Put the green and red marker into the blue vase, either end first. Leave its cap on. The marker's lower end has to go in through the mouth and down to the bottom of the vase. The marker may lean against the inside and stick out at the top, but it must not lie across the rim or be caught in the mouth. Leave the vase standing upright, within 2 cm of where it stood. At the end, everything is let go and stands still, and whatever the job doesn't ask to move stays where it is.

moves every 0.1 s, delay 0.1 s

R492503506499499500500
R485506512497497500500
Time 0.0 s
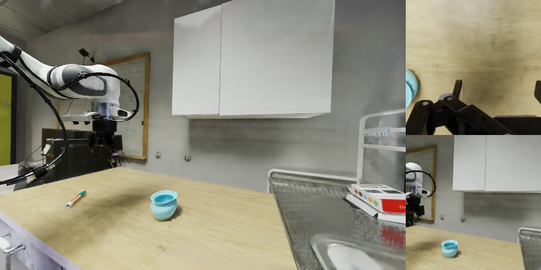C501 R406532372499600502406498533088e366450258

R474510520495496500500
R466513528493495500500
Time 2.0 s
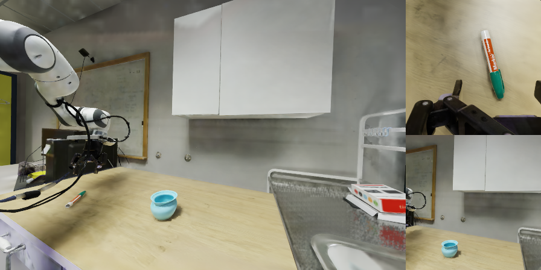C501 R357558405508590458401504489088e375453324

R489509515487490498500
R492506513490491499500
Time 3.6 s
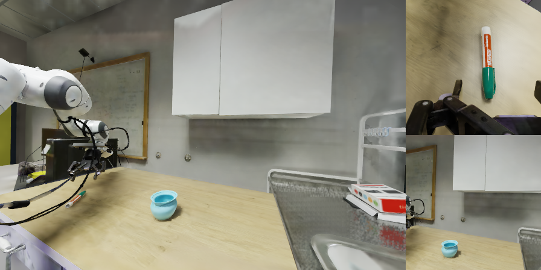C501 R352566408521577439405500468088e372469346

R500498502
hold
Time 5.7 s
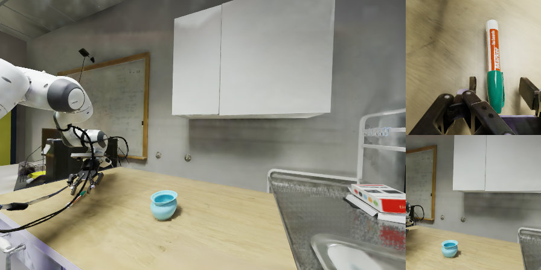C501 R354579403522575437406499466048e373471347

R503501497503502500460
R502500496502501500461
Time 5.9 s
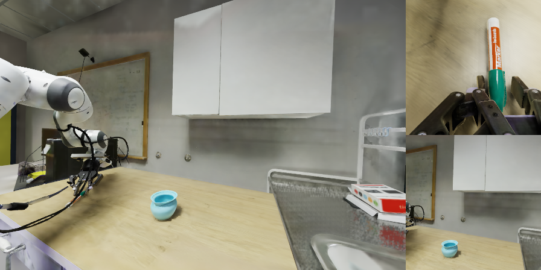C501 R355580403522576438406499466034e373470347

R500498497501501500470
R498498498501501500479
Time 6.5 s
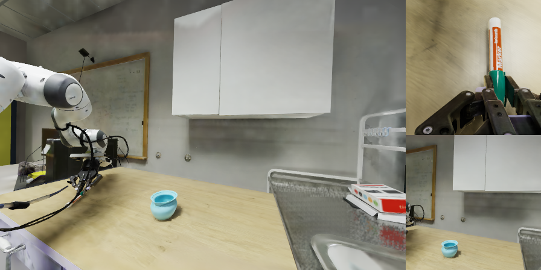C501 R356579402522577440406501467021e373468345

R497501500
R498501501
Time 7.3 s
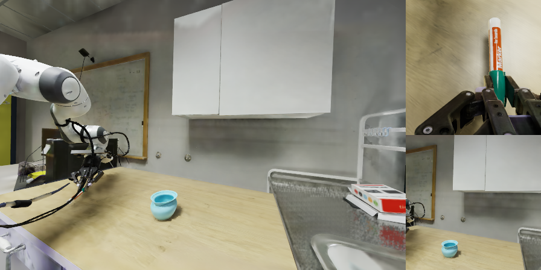C501 R358573403520580443405501468021e374464340

R558456483515498506490
R555465481513498505490
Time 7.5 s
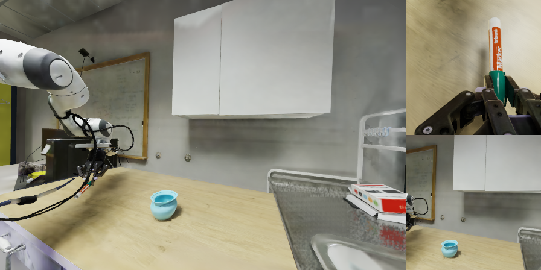C501 R366565403517585450405500469021e376457331

R548474481511497505490
R531486485508497503490
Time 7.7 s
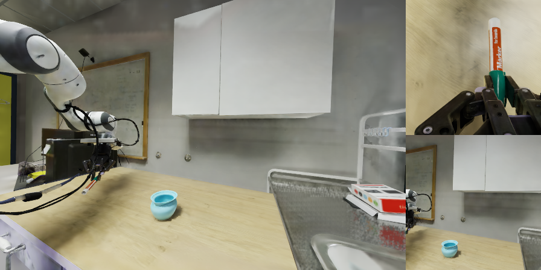C501 R375559402514589456405501470021e377452322

R530489487507497503490
R533488489507497503490
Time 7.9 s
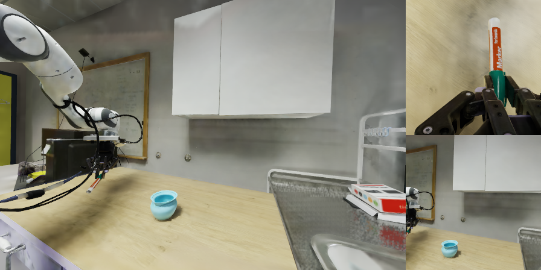C501 R380557400513591460405501470021e378450316

R539486490508497504490
R531488492506497503490
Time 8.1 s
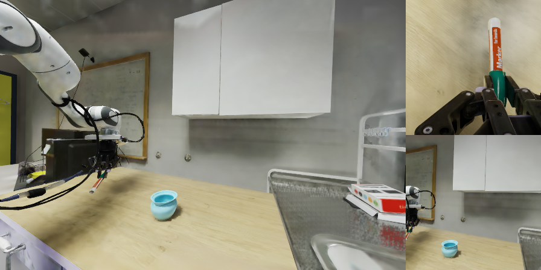C501 R385555399513592464405501469021e378448312

R533487491507497503490
R535487491507497503490
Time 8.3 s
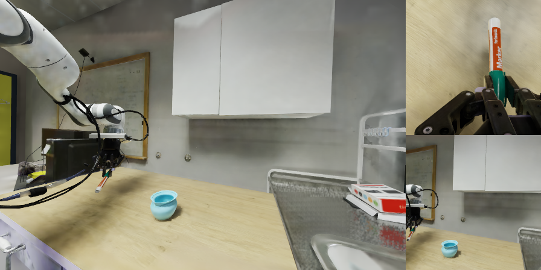C501 R390553398511594467405501470021e378447308

R540486490508497504490
R531489492506497503490
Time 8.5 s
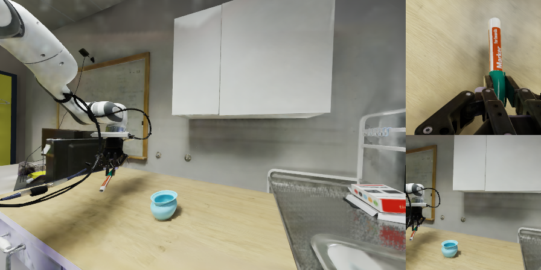C501 R395551397510595470405501470021e378446305

R533489492506497503490
R534489492507497503490
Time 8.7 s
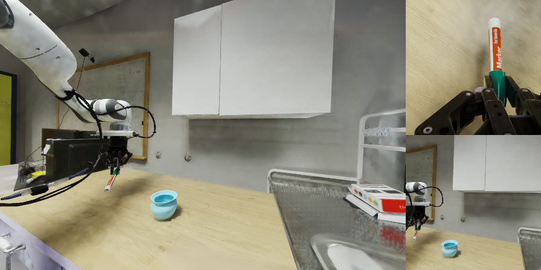C501 R401550396509596474405500470021e378445301

R540488492507497503490
R531490493506497502490
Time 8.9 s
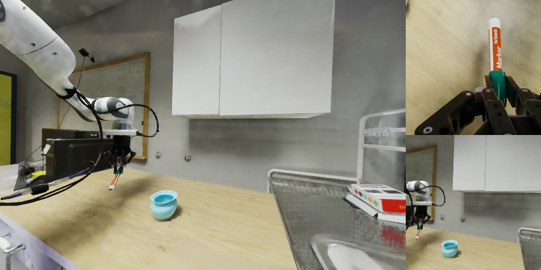C501 R408548395507597478405500470021e378445298

R533490493506497502490
R534491493506496503490
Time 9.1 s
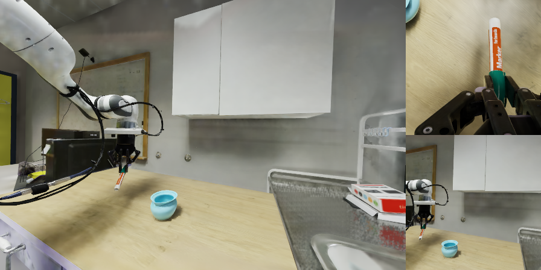C501 R413546394506598481404500470021e378445296

R540490493507496503490
R532493494506496502490
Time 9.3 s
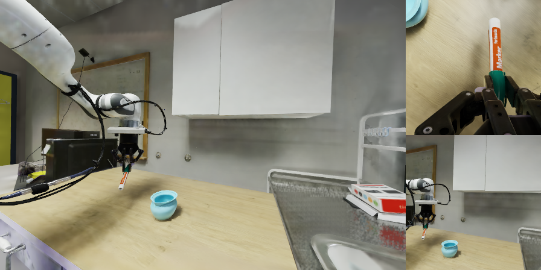C501 R418545393505599484405500470021e378445294

R534493494506497502490
R535493494507497502490
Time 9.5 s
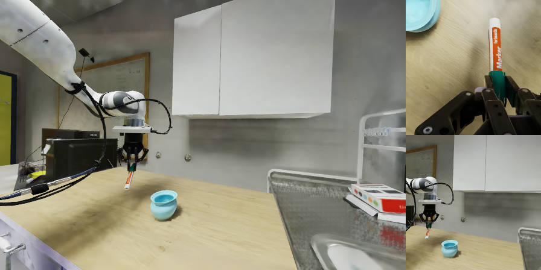C501 R423544392504599487405500470021e378444293

R541491493508496503490
R532493494506496502490
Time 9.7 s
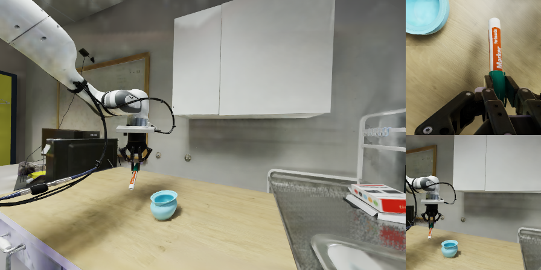C501 R428543391503599490405500470021e379444292

R534493494506496502490
R535494495507496502490
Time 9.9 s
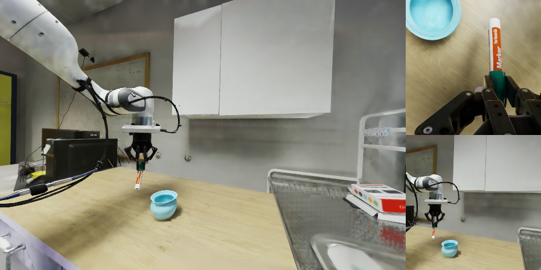C501 R433542390502600494405500470021e379444291

R541494495508496503490
R532496495506497502490
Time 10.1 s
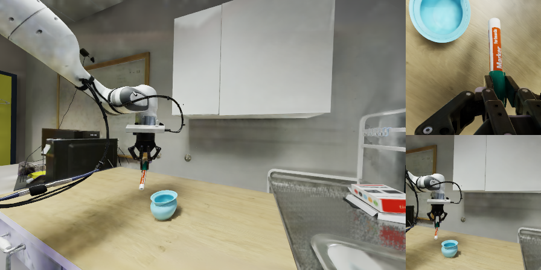C501 R438541389501600497405500470021e380444290

R532496496505497502490
R529496498505496501490
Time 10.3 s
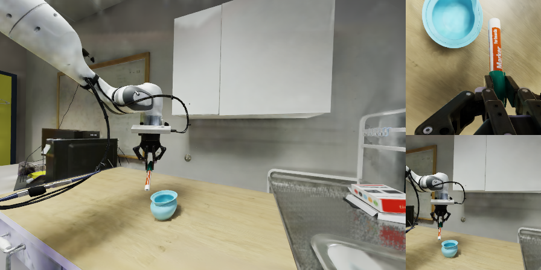C501 R445540387499600502404500471021e380444289

R528496500505496501490
R527496500505496501490
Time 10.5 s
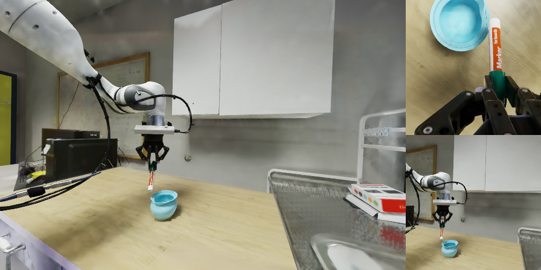C501 R447540387498600504404500470021e381444289

R524497501504496501490
R519497503503496501490
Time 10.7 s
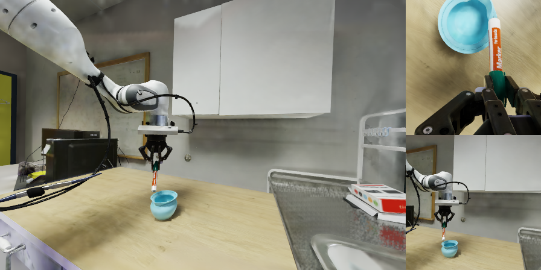C501 R451540386498600507404500470021e381444289

R517498504502496501490
R516499505501496500490
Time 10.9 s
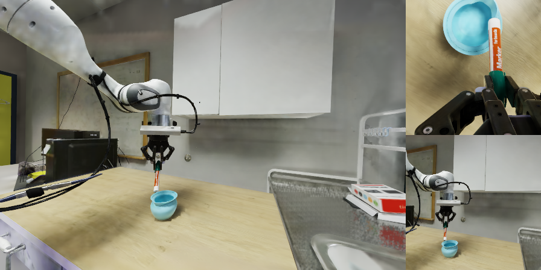C501 R453539385497600509405500470021e382444288

R516500505501496500490
R517500505501497500490
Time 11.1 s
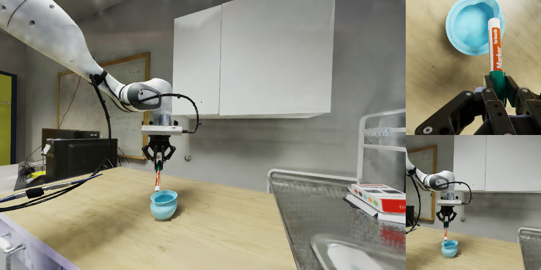C501 R454539385497599510405500470021e382444288

R517501505502497500490
R517500505501497500490
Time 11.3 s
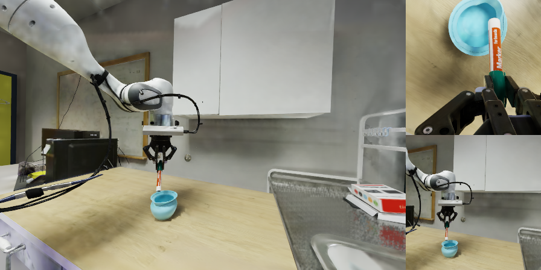C501 R455539385496599511405500470021e382444289

R514501505501496500490
R511500506500496500490
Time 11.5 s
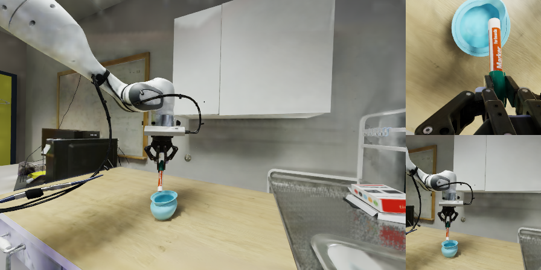C501 R457539385496599512404500471021e382444289

R509501506500496500490
R508501506499496500490
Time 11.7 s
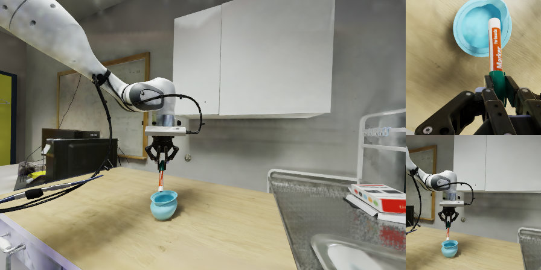C501 R457539385496599512404500470021e383444289

R508501506499496499490
R508500506499496499490
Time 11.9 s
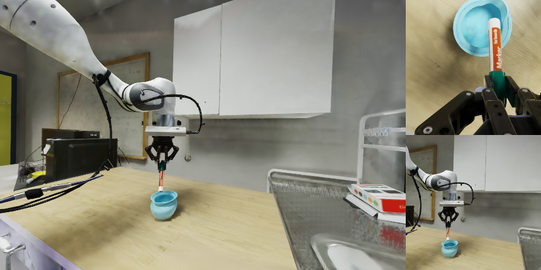C501 R457539385496599512405500470021e383444289

R507501505
R505501503
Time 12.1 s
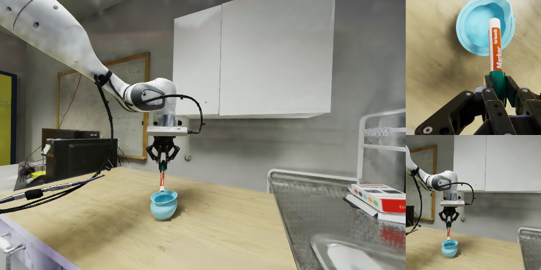C501 R458539386496599512405500468021e383445290

R502500501
hold
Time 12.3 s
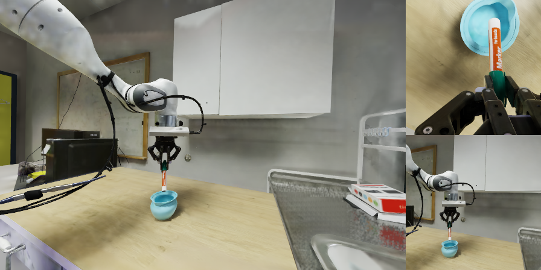C501 R459539386496599512406500467021e384445291

R498499499
R497498499
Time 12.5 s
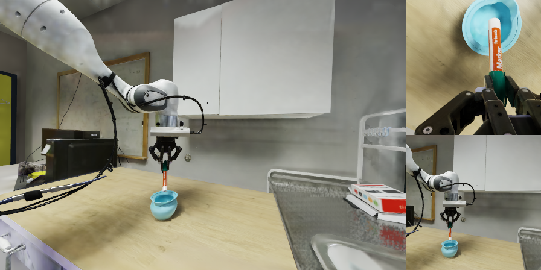C501 R460539387496599512406500467021e384445292

R497499498
R498499497
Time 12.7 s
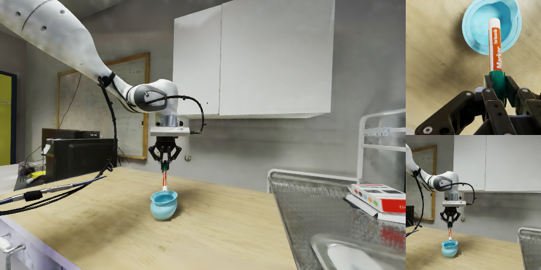C501 R460539387496599512406501467021e384445292

R498499497
R498499497
R498499498
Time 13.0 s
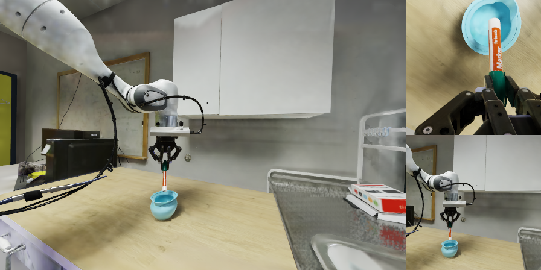C501 R460539387496599511406500467021e384445292

R498499498
R499499499
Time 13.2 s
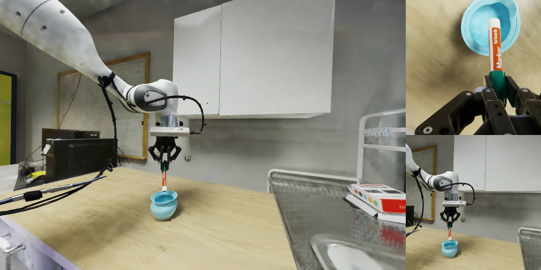C501 R459539386496599511406500467021e384445292

R499499499
hold
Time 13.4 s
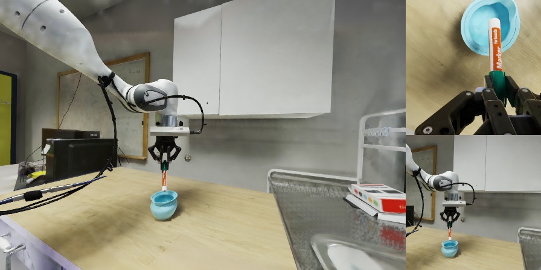C501 R459539386496599511406500467021e384445292

hold
hold
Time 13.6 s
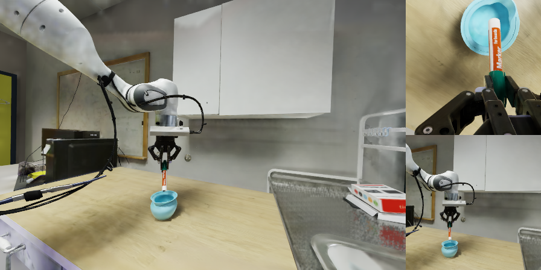C501 R459539386496599511406500467021e384445292

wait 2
R500505498503501501490
R501510497505501502490
R503519494510501504490
R507526493515500504490
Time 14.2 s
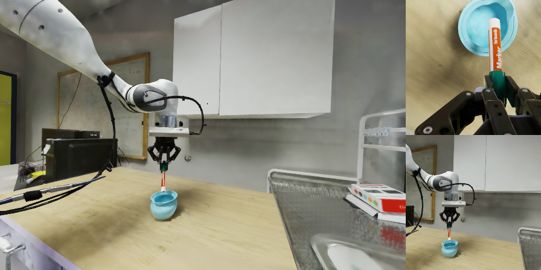C501 R459540386494599513405499468021e384445291

R508530491516500504490
R508532490516500503490
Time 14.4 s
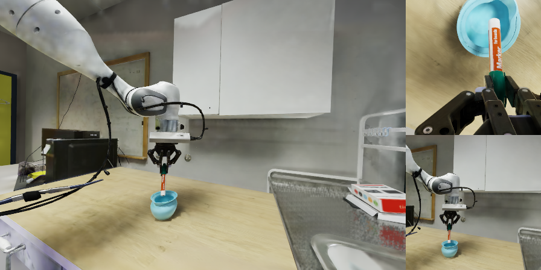C501 R459544385491598519405498468021e384445291

R506529492514499502490
R504527494512499501490
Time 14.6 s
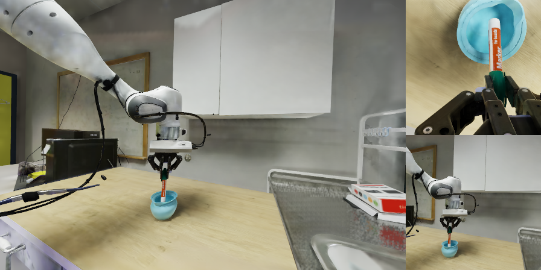C501 R460548383488596526405497468021e385445290

R504524497508499500490
R504522500505500499490
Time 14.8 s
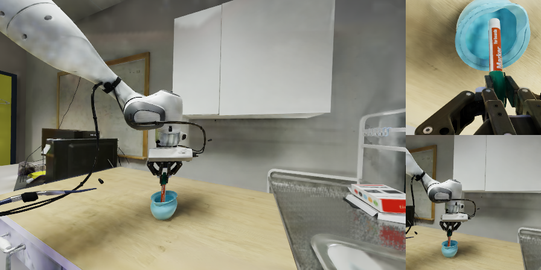C501 R460552382486594531406497467021e385445289

R505519502503500498490
R506517503502500497490
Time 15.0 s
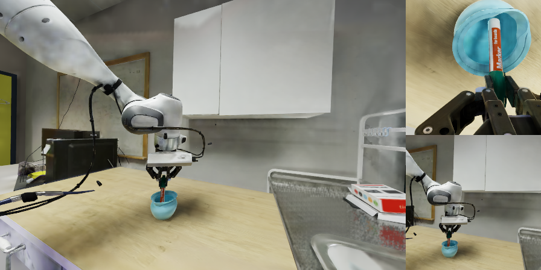C501 R460555381486593533406497467021e385445290

R506513504502500497490
R506509504502500498490
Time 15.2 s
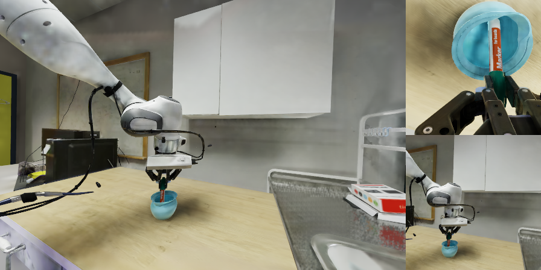C501 R460556381486593533405497468021e386445290

R506506505502500498527
R506505505502500498527
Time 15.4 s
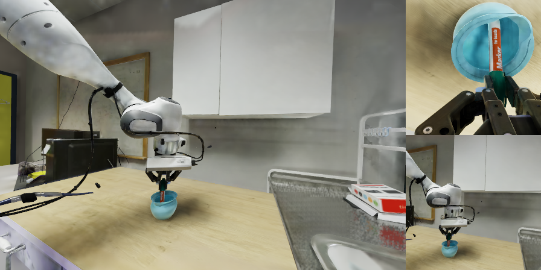C501 R460557381486593533405497468021e386445290

R506505504502500498527
R506505504502499498519
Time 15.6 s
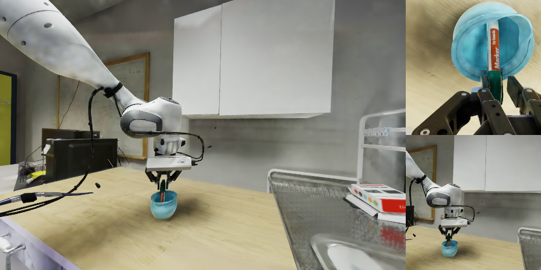C501 R460557381486593533405498468033e386445290

R505505503501499498511
R503504502
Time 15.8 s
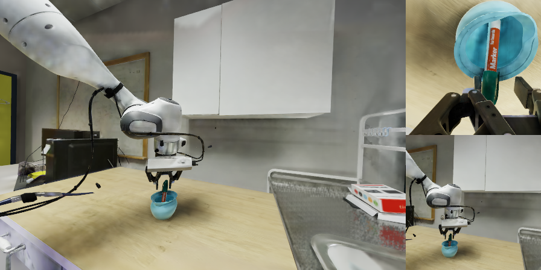C501 R461558382487593534405499467047e386445291

R502502501
hold
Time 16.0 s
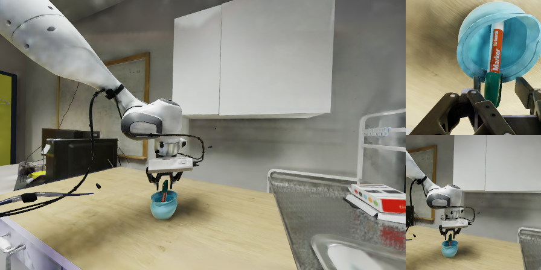C501 R461558382488593534406500467048e387445291

hold
hold
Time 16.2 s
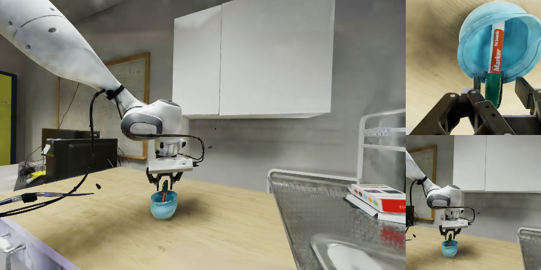C501 R461559382488593534406500467048e387445292

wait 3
R500492499500500500540
R500486498500500500540
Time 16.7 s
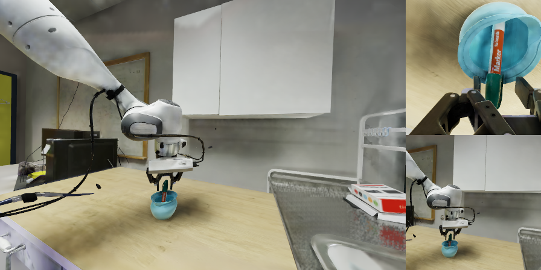C501 R461559382488593534406500467050e387445292

R501473495500500500538
R502462491500500501528
